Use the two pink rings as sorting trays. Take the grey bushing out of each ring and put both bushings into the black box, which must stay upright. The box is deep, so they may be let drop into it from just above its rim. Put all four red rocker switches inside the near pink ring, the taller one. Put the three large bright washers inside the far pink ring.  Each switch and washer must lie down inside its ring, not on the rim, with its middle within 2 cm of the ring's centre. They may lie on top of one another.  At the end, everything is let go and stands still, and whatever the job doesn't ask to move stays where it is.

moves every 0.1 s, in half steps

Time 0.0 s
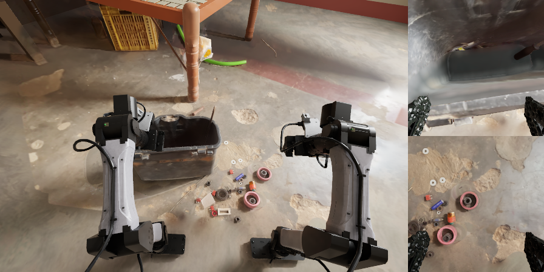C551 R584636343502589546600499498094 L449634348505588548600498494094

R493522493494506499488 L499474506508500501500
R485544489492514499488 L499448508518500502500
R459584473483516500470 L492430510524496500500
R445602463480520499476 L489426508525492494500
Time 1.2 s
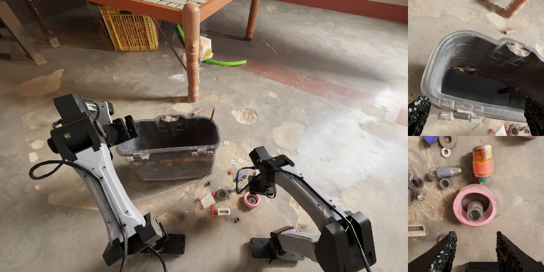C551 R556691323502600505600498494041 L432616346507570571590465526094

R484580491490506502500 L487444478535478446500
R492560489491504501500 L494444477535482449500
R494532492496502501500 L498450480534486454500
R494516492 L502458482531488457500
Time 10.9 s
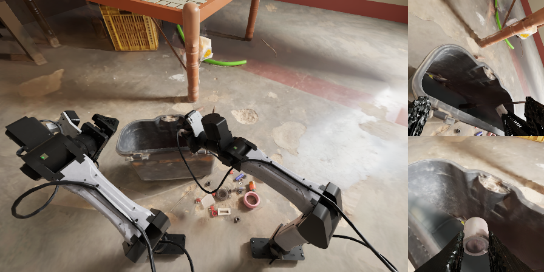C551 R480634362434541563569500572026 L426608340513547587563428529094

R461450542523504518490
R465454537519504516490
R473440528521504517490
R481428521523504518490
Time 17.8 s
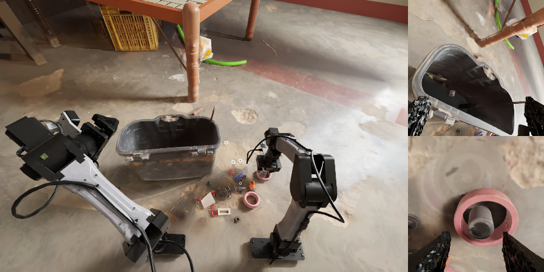C551 R574703356501600500600499498053 L426608340513547587563428529094

R501498504
hold
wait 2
R504506502500500500491
R507510503500500500491
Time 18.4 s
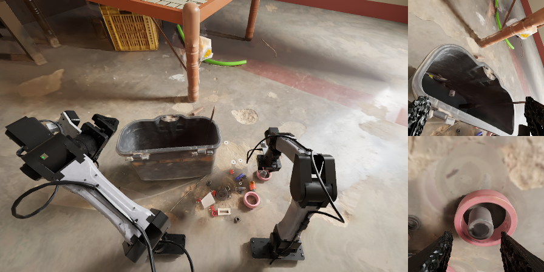C551 R575703356501600500600499497047 L426608340513547587563428529094

R508512501502500499495
R507516503
R505518504
R502524503
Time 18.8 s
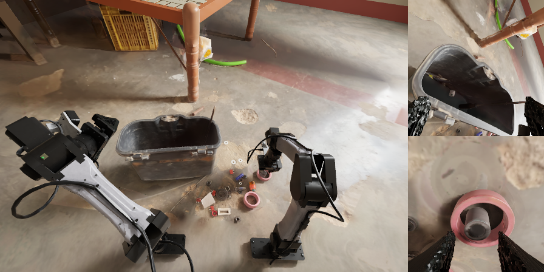C551 R575703356501600499600499497044 L426608340513547587563428529094

R502528503
R501526502
R502522499
R500520497
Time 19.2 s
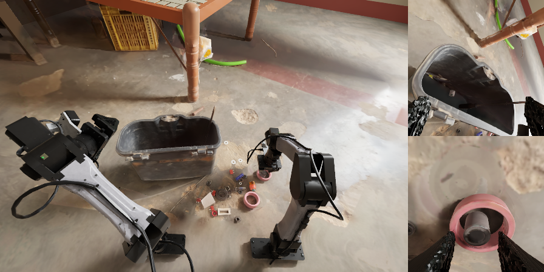C551 R575704357501600500600499497044 L426608340513547587563428529094

R500518497
R502518496
R502518496
R500516497
R500510500
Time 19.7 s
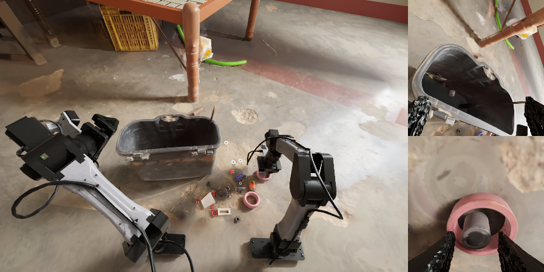C551 R575706356501600499600499497044 L426608340513547587563428529094

R501504502
hold
hold
hold
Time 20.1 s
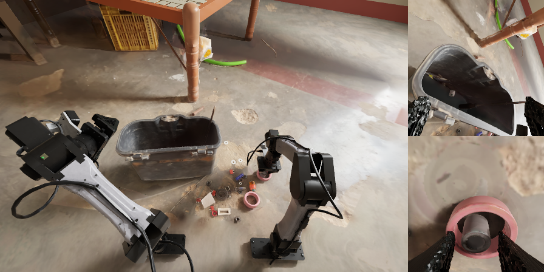C551 R576707356501600501600499497044 L426608340513547587563428529094

hold
hold
R499500498498500501474
R499500498498500501474
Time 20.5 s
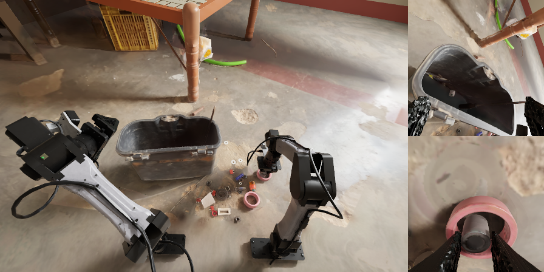C551 R576707356501600501600499497030 L426608340513547587563428529094

R499500498498500501487
R499500498500500500492
R500500500500500500492
R500500500500500500491
R502488496496500501490
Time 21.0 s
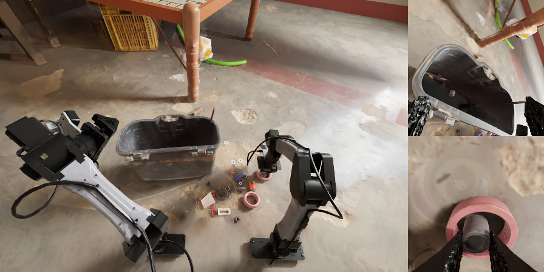C551 R576707356501600501600499497028 L426608340513547587563428529094

R506478491493498500490
R506458484491500501490
R503438481491502501490
R496408483492500503490
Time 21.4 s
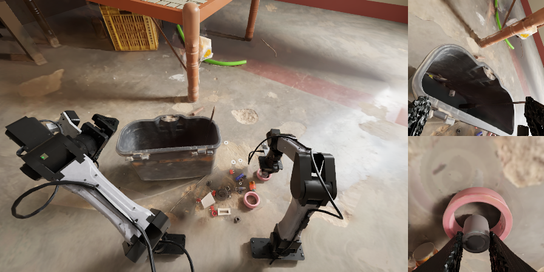C551 R577704354501600496600499497028 L426608340513547587563428529094

R489382488
R469350495513494508490
R451330496526488513490
R414316485552474522490
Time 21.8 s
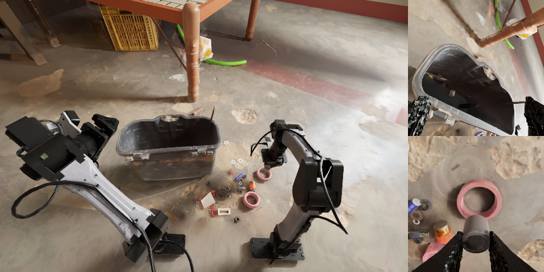C551 R575687356500600503600500499028 L426608340513547587563428529094

R377310481575462530490
R351316465584456536490
R345328457585456538490
R349336469587458537490
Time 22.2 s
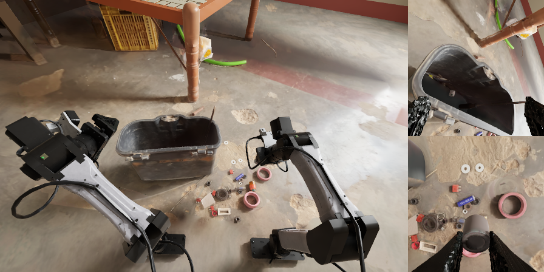C551 R555661348483591538597508523028 L426608340513547587563428529094

R352334477590460537490
R347320480598458542490
R344302483604456547490
R346304486608454549490
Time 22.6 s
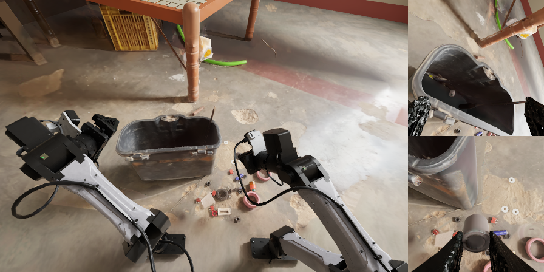C551 R532641340456565562585507553028 L426608340513547587563428529094

R353308493606456550490
R359334511584470544490
R362348526564480538490
R359368557543490531490
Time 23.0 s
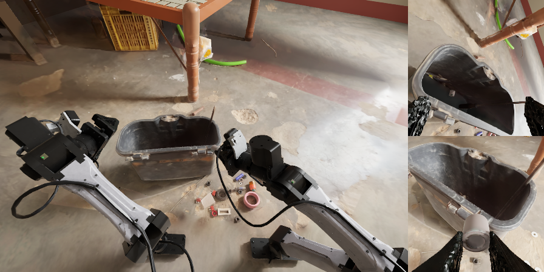C551 R509630340436541565571499570028 L426608340513547587563428529094

R361376580531496527490
R367380600530500528490
R376386599528498529490
R398400581528498529490
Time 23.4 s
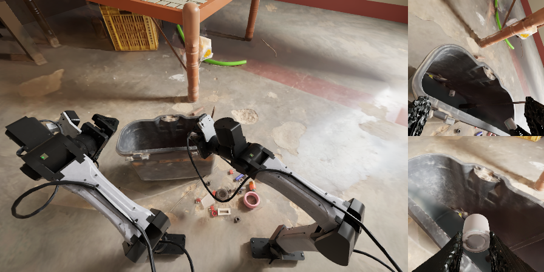C551 R488630356436541565570497571028 L426608340513547587563428529094

R414414565525498529490
R434432546523498526490
R442440539522498524490
R451446527519498523490
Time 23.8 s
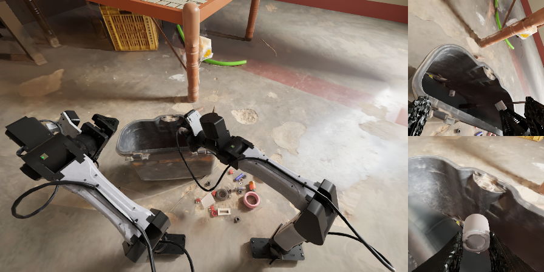C551 R480636365436542565570497571028 L426608340513547587563428529094

R456452524518498522490
R466434514518498522490
R471422508519498523490
R475414503520498522490
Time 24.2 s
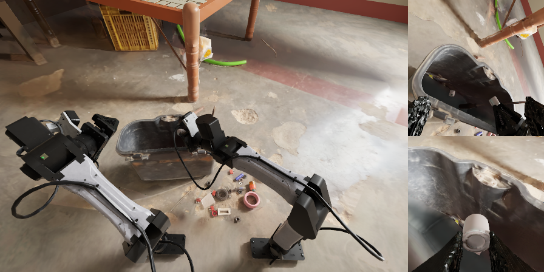C551 R478640367437543564570497571028 L426608340513547587563428529094

R477410502522498524490
R477410502522498524490
R477412502520498525490
R481416501518498522490
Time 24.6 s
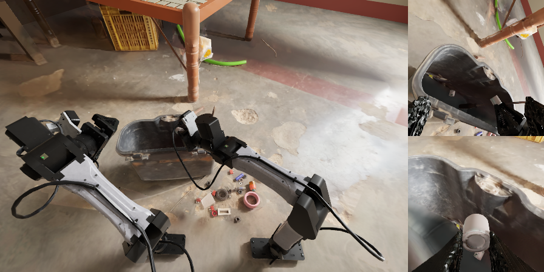C551 R476637367435539565570497572028 L426608340513547587563428529094

R487430502515500519490
R494452502509500513490
R500474500506500508490
R503486498
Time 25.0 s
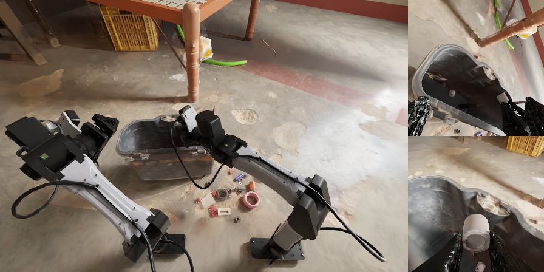C551 R475630367433531567570497572028 L426608340513547587563428529094

R503490498
R505494497
R505496497
R505498497
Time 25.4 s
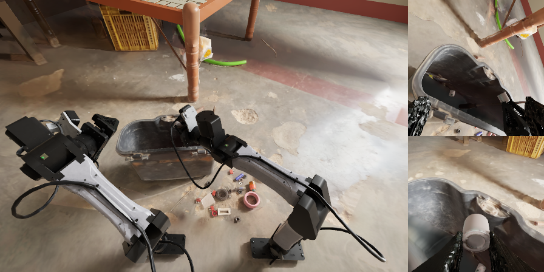C551 R475630367432530567570498572028 L426608340513547587563428529094

R505498497
R503500498
R502504499
R502508499
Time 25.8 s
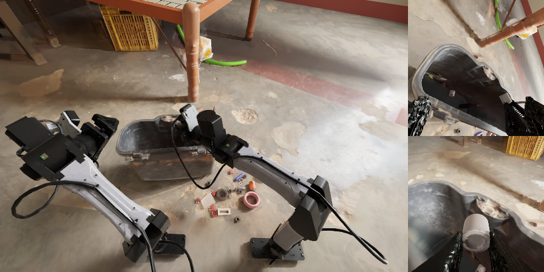C551 R475628367432529567570498571028 L426608340513547587563428529094

R500510500
R500510500
R500508500
R500508500
R500508500
R500510500
R500508500499500498520
R500508500499500498520
R500508500499500498514
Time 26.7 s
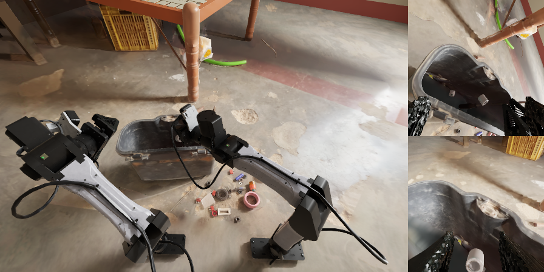C551 R475628367432529567570498571046 L426608340513547587563428529094

R500508500
R500508500
R500508500
R521508481496500498500
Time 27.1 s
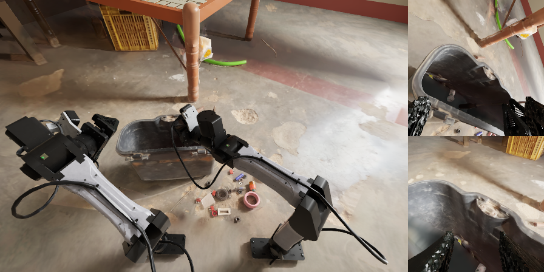C551 R475629367432530567570498571046 L426608340513547587563428529094

R541506461
R573494427
R594478405
R613492389499500498500
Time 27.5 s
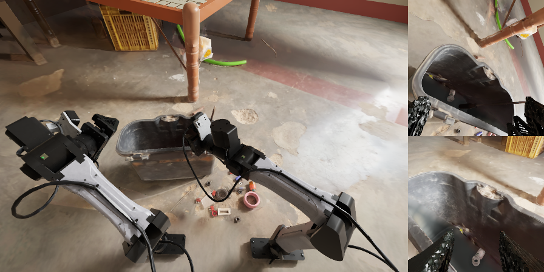C551 R487627355432528568570498571046 L426608340513547587563428529094

R624518384494500495500
R625572393475502478500
R624612401460504464500
R611632418442508445510
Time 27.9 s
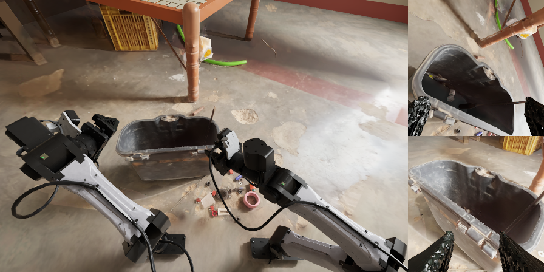C551 R507629338434533567571498571049 L426608340513547587563428529094

R606648425426510432510
R596648438421510429512
R591632446425512431507
R579624457431510436509
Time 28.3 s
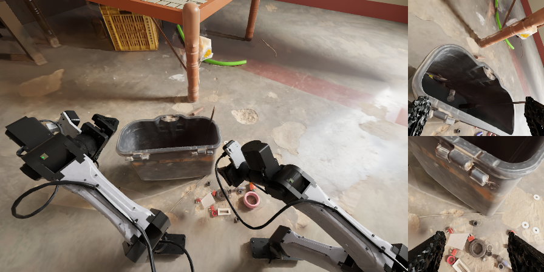C551 R519647331452569554574499567064 L426608340513547587563428529094

R571618462437510442505
R553588475452508456505
R539560482465506468500
R526528489479504481500
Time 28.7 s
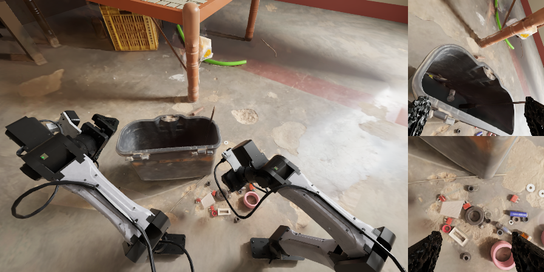C551 R524660329468587538576499565070 L426608340513547587563428529094

R519510492486502488500
R516504491490502490500
R514502492490500490500
R514504492490500490500
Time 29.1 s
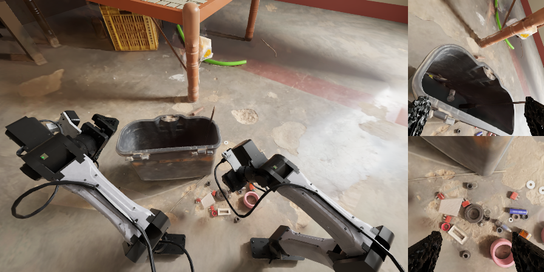C551 R525661329470588537577499564070 L426608340513547587563428529094

R513504494490500490500
R511506492491500491500
R510508490494500492500
R509506491495500493500
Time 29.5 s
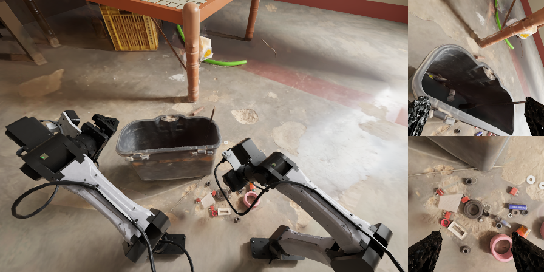C551 R526661328472590534577499564070 L426608340513547587563428529094

R505502497
hold
hold
hold
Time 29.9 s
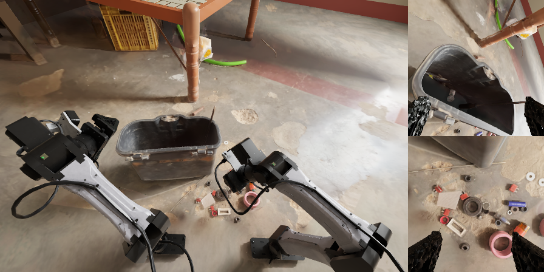C551 R527661328474590534577498564070 L426608340513547587563428529094

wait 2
R510508510496526501500
R524516520493552500500
R535528529486582500491
R544536535481604501491
